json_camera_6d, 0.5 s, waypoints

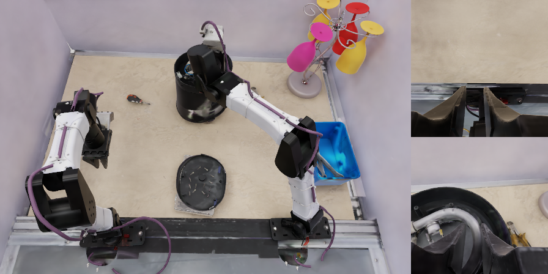R 40 -256 917, 22 -71 66, 97 13 -18, 19. L -330 84 885, -4 47 88, 100 0 5, 19. Camera 956, 5 -46 -88
{"right": {"position": [0.040, -0.256, 0.917], "rotation": [-0.044, -0.687, -0.725, 0.974, 0.132, -0.184], "gripper": 0.019}, "left": {"position": [-0.330, 0.084, 0.885], "rotation": [-0.025, -0.883, 0.468, 0.999, -0.001, 0.051], "gripper": 0.019}}

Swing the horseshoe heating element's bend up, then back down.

{"right": {"position": [0.024, -0.276, 0.881], "rotation": [-0.571, -0.632, -0.524, 0.742, -0.124, -0.659], "gripper": 0.000}, "left": {"position": [-0.330, 0.083, 0.886], "rotation": [-0.024, -0.883, 0.468, 0.999, -0.001, 0.050], "gripper": 0.020}}
